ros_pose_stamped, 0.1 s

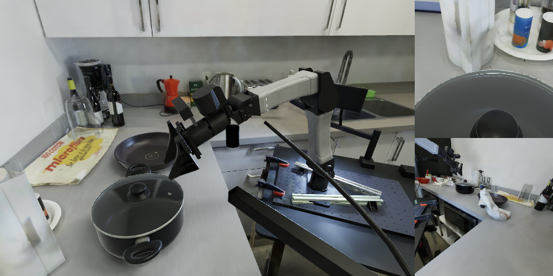R 417 356 207, 68 58 -45, 65 -76 0, 73. Camera 147 779 543, 33 -83 -45, -93 -36 0
pose: {position: {x: 0.4172, y: 0.3563, z: 0.2073}, orientation: {x: -0.800, y: -0.294, z: -0.491, w: 0.181}}
gripper: {position: 0.0733}

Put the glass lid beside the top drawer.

pose: {position: {x: 0.4672, y: 0.3854, z: 0.1650}, orientation: {x: -0.796, y: -0.287, z: -0.502, w: 0.177}}
